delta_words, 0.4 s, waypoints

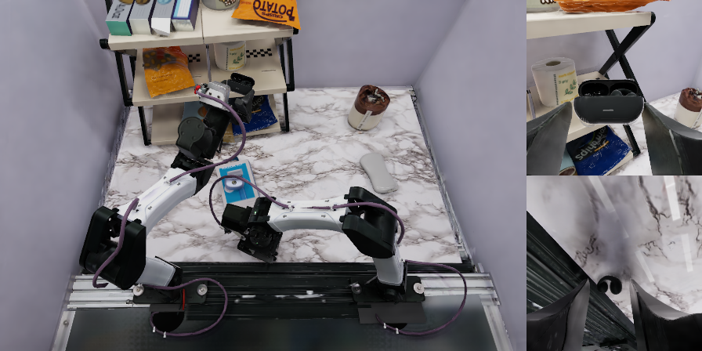R 28 941 289, -4 100 2, 39 0 92, 41. L -58 595 600, 38 -33 86, 91 0 -41, 69. Camera 959, 1 86 50, 100 -1 0

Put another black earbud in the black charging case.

R right 8 down 10 near 5 tipright 1 open 1 L close 41
